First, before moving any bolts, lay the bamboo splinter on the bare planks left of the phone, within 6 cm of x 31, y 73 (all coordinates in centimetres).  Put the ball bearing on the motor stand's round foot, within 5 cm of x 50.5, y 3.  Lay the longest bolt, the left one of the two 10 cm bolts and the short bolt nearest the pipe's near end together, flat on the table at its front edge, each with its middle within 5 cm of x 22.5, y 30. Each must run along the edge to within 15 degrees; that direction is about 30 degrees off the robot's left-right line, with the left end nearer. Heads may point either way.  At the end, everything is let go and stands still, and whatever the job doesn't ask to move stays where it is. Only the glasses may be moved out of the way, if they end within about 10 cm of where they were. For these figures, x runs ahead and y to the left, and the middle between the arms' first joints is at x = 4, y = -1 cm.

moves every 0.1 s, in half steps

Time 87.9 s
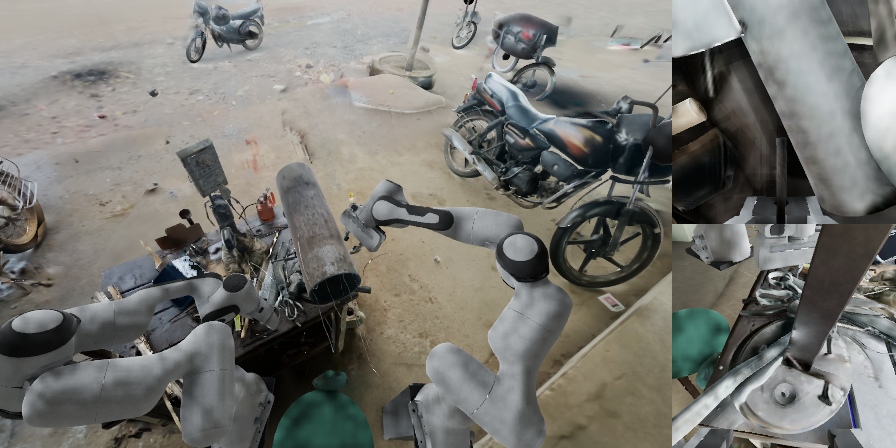C552 R509735404448576461441501581045e612661338 L420774345505600497587494450004e345657283

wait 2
L498490496500490502506
L496482496500480502500
L495474484502472506500
L495470474507468510500
L497472452506476508500
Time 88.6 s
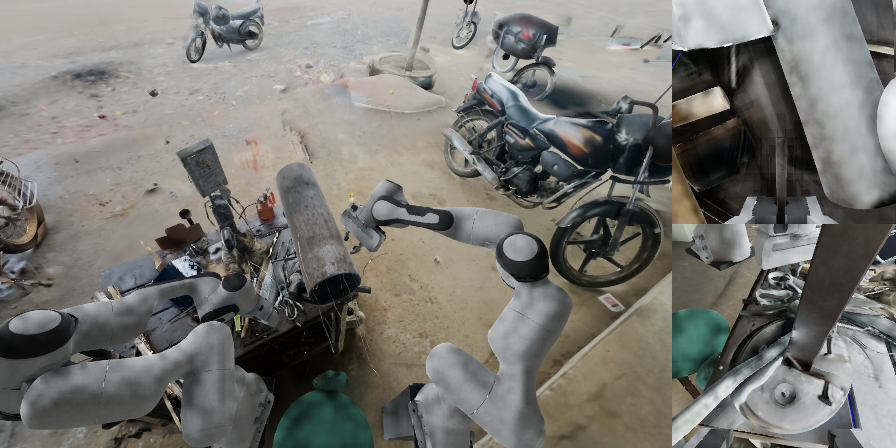C552 R509735404448576461441501581045e612661338 L419773344504600497592496461004e346654281

L499478434504484508500
L499484434504506504500
L499488442504524502500e530454452
L504490462504554500500e527454481
L505492478504578498500
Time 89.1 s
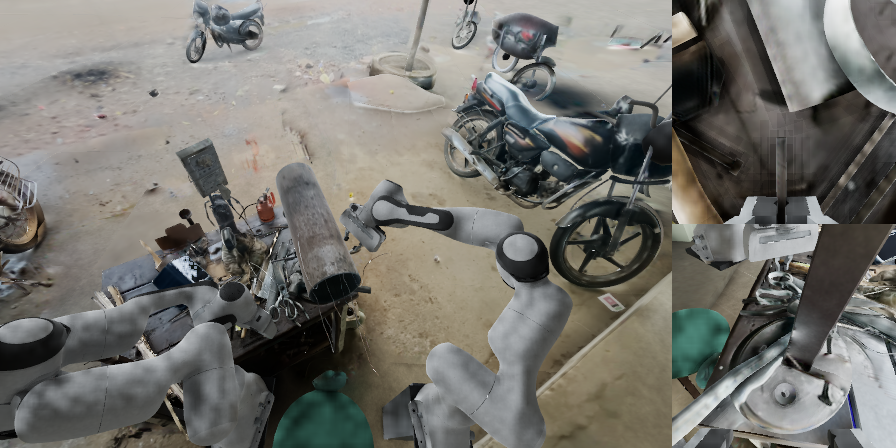C552 R509735404448576461441501581045e612661338 L418771335502600495587496451004e350648275

L508496492504590496500
L510498499504596496500
L514502501504582496500
L514506503502568496500
L510508503502544496500
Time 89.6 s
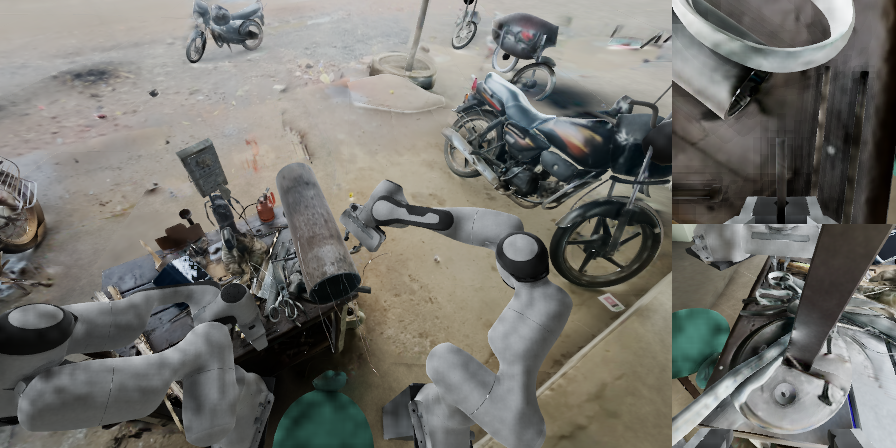C552 R509735404448576461441501581045e612661338 L418772334500600495552495415004e353643280

L506508506504526496500
L506506506504514496500e501500514
L504502506504508496500e500498506
L504500504504506498500
L504500504504506498500
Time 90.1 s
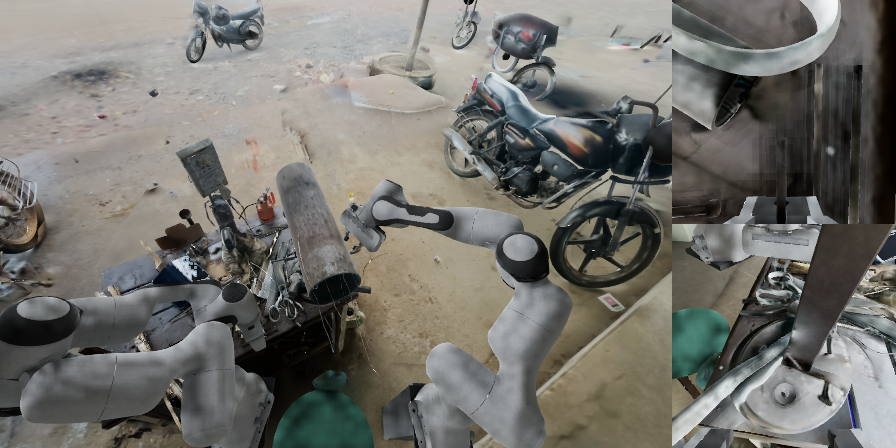C552 R509735404448576461441501581045e612661338 L419773335501600494546495411004e353643283

L504498502504506498500
L504498502504504498500
hold
hold
hold
